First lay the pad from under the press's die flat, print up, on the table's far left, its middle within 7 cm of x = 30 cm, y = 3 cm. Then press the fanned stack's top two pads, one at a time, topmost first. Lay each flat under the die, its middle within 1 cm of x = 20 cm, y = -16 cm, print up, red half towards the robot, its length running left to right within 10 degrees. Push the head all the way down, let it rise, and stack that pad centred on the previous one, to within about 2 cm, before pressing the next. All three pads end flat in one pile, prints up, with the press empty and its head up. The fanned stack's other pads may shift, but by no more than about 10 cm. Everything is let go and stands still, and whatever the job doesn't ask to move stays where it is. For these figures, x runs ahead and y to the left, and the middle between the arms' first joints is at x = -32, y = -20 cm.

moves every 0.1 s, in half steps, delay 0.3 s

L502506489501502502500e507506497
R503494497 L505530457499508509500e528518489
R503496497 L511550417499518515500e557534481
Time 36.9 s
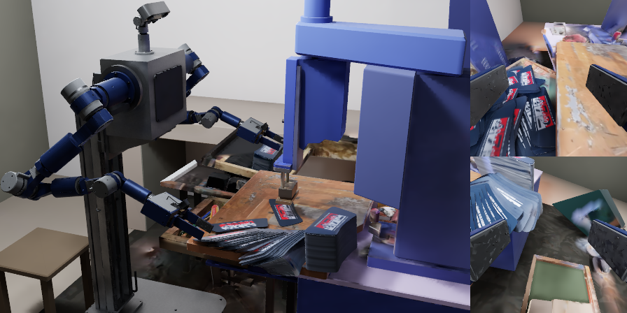C520 R478677596586539466476473407086e340658634 L549675783588536468467497406086e416661832

L511560376501528519500e583544471
R501496497 L505560340501538521500e607548461
R501496497 L492552317506550521500e624542455
L476540312513560517500e635532451
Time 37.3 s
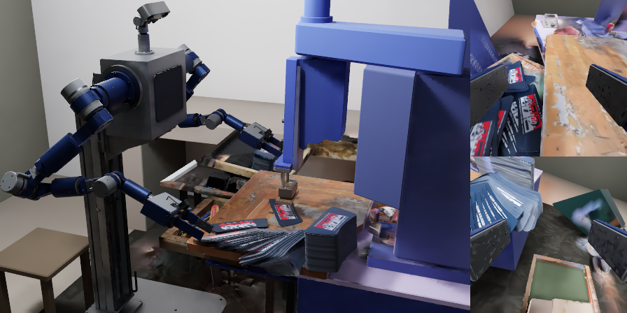C520 R478677596586539466476473407086e340658634 L551684767580544458457494410086e427666828

L460526323518564513500e639518449
L449516344521564509500e636504448
L447508379523562504500e623492453
L450504414522554500500e604484463
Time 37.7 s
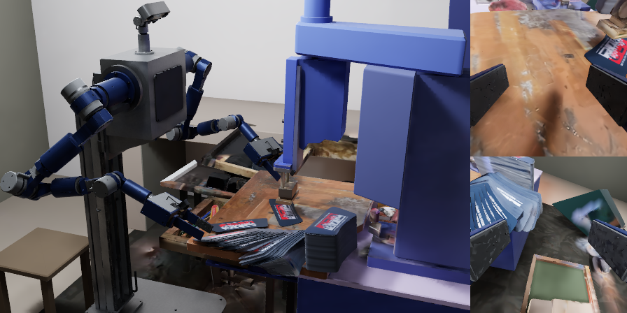C520 R478677596586539466476473407086e340658634 L547693728550558436424493435086e453672818

L460500447517540500500e575484473
L477500472511524500500e545488483
L488502492504510500500e515496494
L493504498
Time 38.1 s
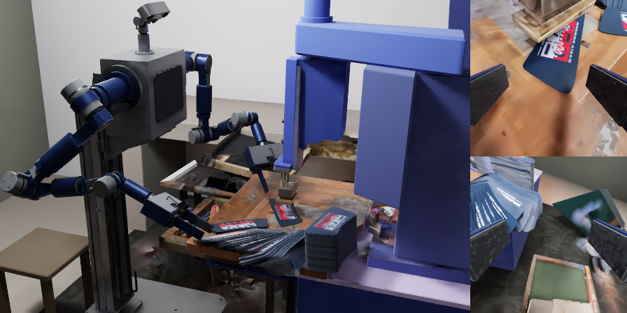C520 R478677596586539466476473407086e340658634 L537694708522569431405499468086e474671810

L494504500
L494504500
L494506500
L494506500
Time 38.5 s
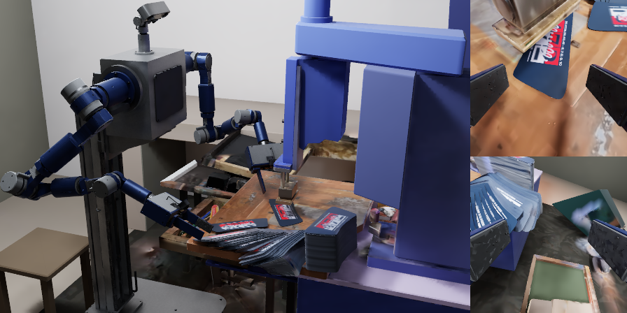C520 R478677596586539466476473407086e340658634 L537694707520570431404500472086e478670809

L496502501
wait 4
L488510490500510500500e506498500
L468526472500530500500e520494501
L466526472500530500500e523492500
L484510487498512501500e511496500
hold
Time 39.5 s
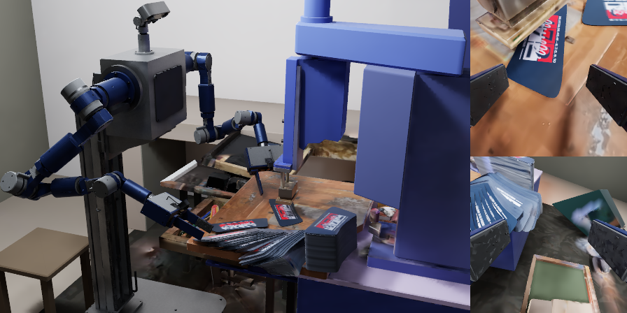C520 R478677596586539466476473407086e340658634 L532698704512571430401500484086e479670809

hold
hold
hold
R500500500500500500460 L503504501500500500460
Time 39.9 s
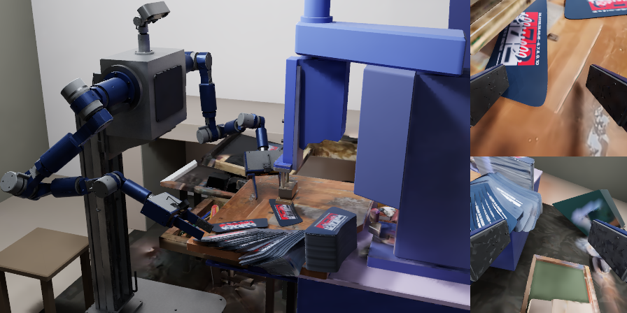C520 R478677596586539466476473407086e340658634 L530699702508570429401500489086e481669809

R500500500500500500460 L501508502500500500460
R500500500500500500460 L500510500500500500472
R501500502500500500460 L500510500500500500485
R500500500500500500466 L500510500500500500494
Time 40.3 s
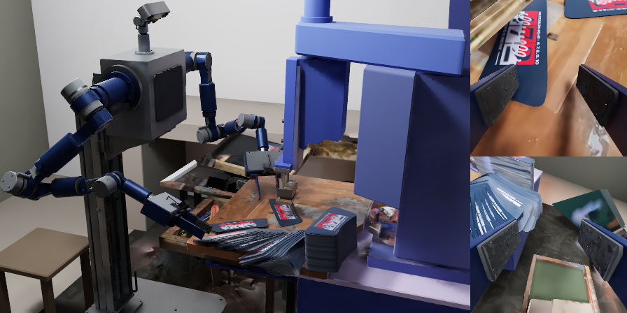C520 R478677596586539466476473407051e340658634 L530699702508570429401500489051e481669809

R500500500500500500481 L500508500
Re503504514 L500506500
Re503504514 L500506500
L500500500
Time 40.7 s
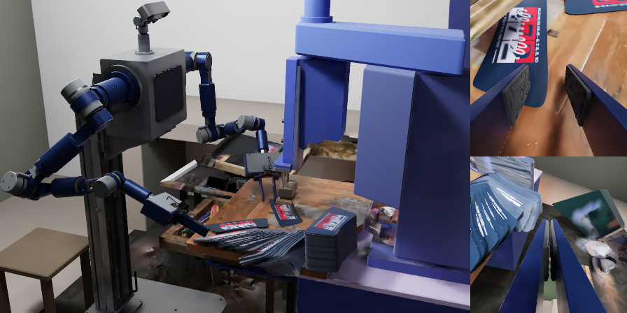C520 R478677596586539466476473407000e340658634 L530701702508570429401500489037e481669809

L500500500
hold
hold
hold
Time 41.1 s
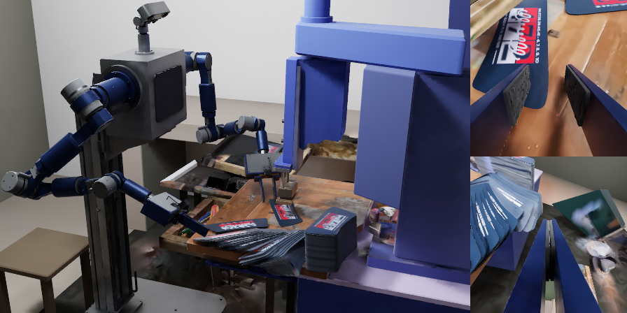C520 R478677596586539466476473407000e341658635 L530701702508570429401501490036e480669809

L500500500500500500464
L500502500500500500464
L498502501500500500487
L498500501500500500491
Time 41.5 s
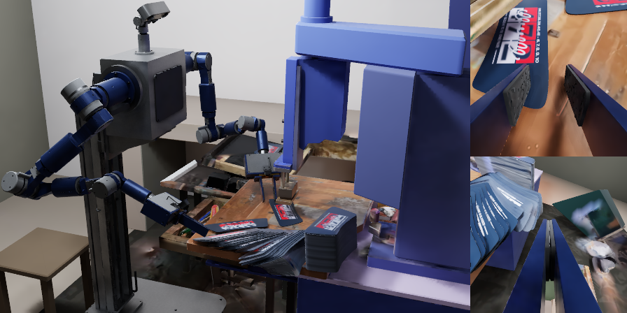C520 R478677596586539466476473407000e341658635 L531701702509569429401501489013e480669809

L498502501500500500491
L500500500500500500491
L497482516
L497466531
L500478522
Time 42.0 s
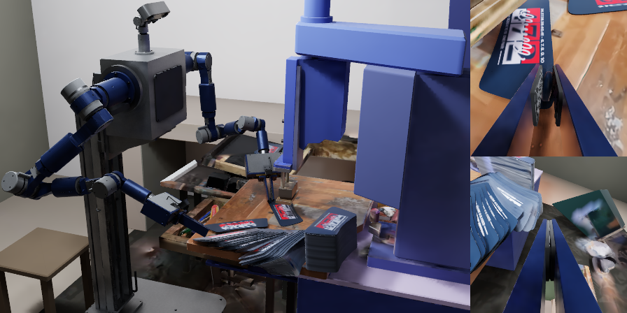C520 R478677596586539466476473407000e341658635 L531701702509569429401501489010e480669810

L502496506
hold
hold
hold
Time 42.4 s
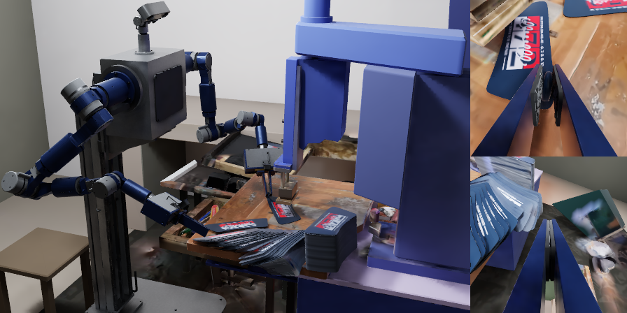C520 R478677596586539466476473407000e341658635 L530698706508570429401501490010e481669812

L523500521500502500491
L543502541
L552502547500502500491
L549500545500504500491
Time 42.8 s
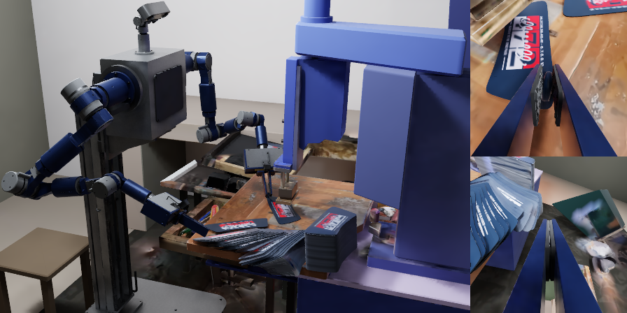C520 R478677596586539466476473407000e341658635 L530698708506570429400499491009e482668814

L552498547500504500491
L551498545500504500491
L552500547499504498491
L553500548499504498491
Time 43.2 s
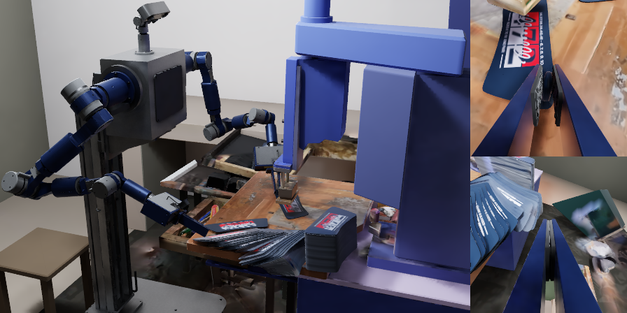C520 R478677596586539466476473407000e341658635 L543699719504570429400499494009e489664821

L549498545
L554498546500504500491
L551498545
L548498542500502500492
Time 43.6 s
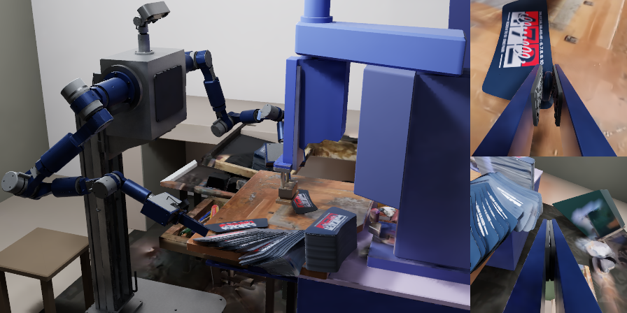C520 R478677596586539466476473407000e341658635 L552699728503570429400500496009e495660826

L530498527
L522498519500502500492
L526500522
L527498522
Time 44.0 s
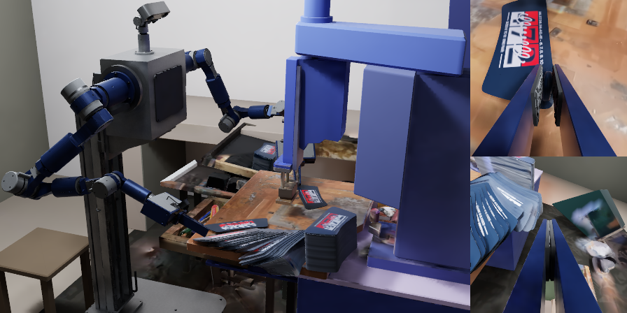C520 R478677596586539466476473407000e341658635 L561699736501570429400500498009e501655829

L519498516500502500492
L516498513
L512498510
L509500507
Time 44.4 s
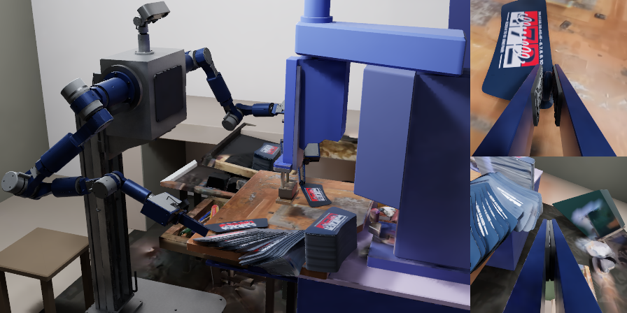C520 R478677596586539466476473407000e341658635 L566699740500571429400500500009e503653829

L509500507
L509498507
L509498507
L509500507500502500492
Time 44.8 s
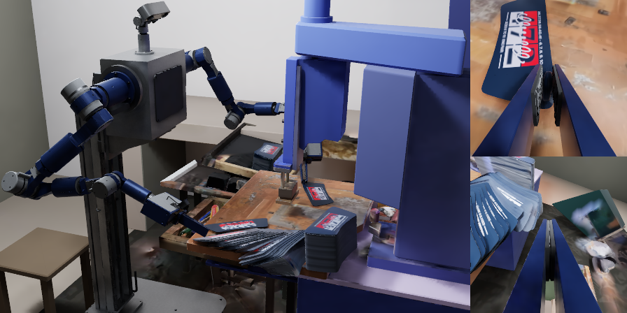C520 R478677596586539466476473407000e341658635 L568699742500571429400500500009e505652829

L506500504
hold
hold
hold
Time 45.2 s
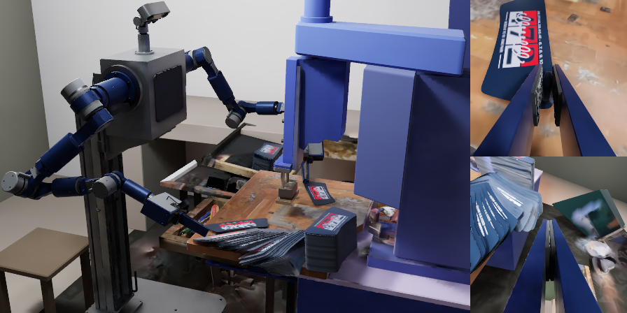C520 R478677596586539466476473407000e341658635 L569699743499571429400500501009e506651829

hold
L500500500499500498540
L500502500499500498540
L500500500500500500540
L500496500500500500538
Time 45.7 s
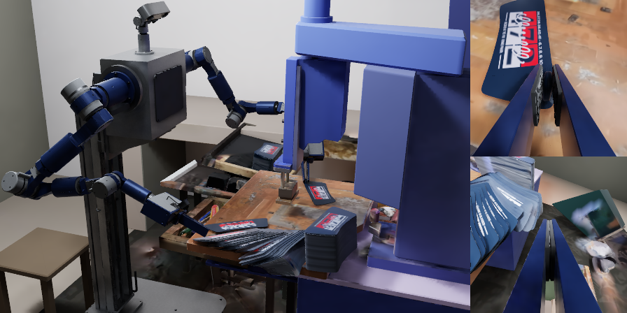C520 R478677596586539466476473407000e341658635 L570699743499570429400500501026e506651829

L499476515500500500525
L499456530500500500506
L501448536
L498450535
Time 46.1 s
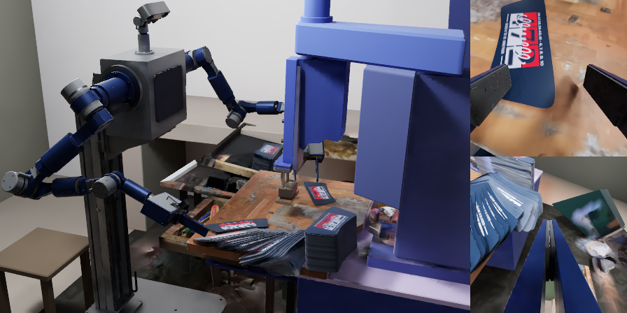C520 R478677596586539466476473407000e341658635 L569696746499571429400500501086e506649832

L500472522
L500494504
hold
hold
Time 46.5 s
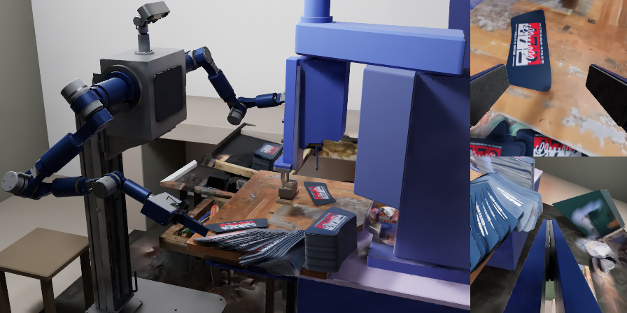C520 R478677596586539466476473407000e341658635 L570687751500570429400501501086e507648835

R501508504501500502500e506504504
R510526515499500509500e521514516
R521544533498498518500e542526527
R533554552498494524500e562536539
R545554573499490526500e580538547
